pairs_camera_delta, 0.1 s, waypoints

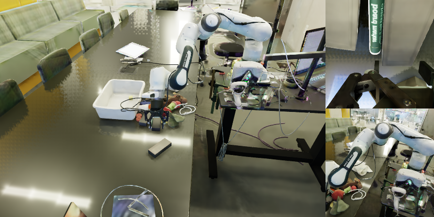R -36 111 1239, -2 100 7, 100 3 -5, 68. Camera 833, 0 -82 -58

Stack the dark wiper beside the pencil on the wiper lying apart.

position x=-5 y=+6 z=+13 rotation rx=-0.2 ry=-0.6 rz=+0.6 grip=+1
